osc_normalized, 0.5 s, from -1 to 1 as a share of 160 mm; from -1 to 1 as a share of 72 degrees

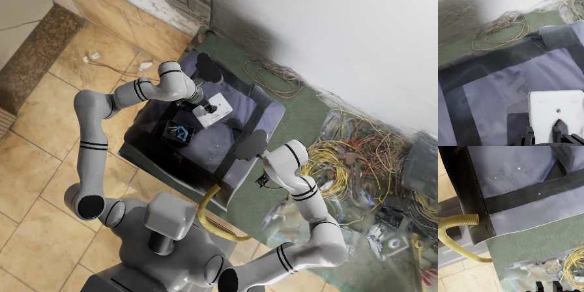R 301 -176 515, -1 0 -100, 94 -35 -1, 17. L 450 108 445, 24 -13 -96, -48 -88 0, 29. Camera 124 -112 1520, 19 11 -98, 46 -89 -1

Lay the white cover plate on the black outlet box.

[0.000, 0.000, 0.000, 0.000, 0.000, 0.000, 0.43, -0.544, 0.238, -0.001, -0.006, 0.003, -0.658, 0.39]
